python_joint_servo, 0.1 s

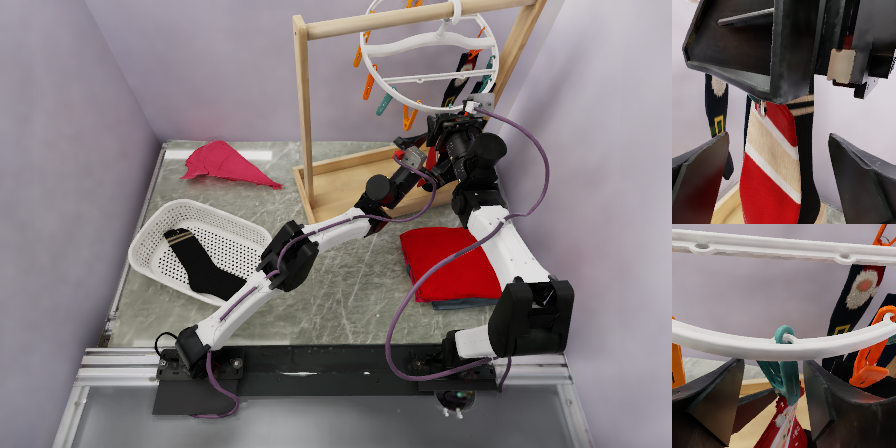R joints 3 80 64 25 -6 1, 469 -253 376, 97 18 14, 18 -98 0, 48. L joints -52 158 135 57 -2 3, 452 -270 304, 52 -63 57, -76 -65 -2, 83. Camera -176 5 957, 52 -2 -85, 0 -100 2
right.servo_j([0.061, 1.402, 1.109, 0.440, -0.110, 0.019])
right.gripper.move(0.048)
left.servo_j([-0.911, 2.751, 2.355, 0.998, -0.028, 0.048])
left.gripper.move(0.083)

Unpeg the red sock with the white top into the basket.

right.servo_j([0.061, 1.402, 1.107, 0.444, -0.110, 0.019])
right.gripper.move(0.047)
left.servo_j([-0.908, 2.761, 2.380, 0.984, -0.050, 0.040])
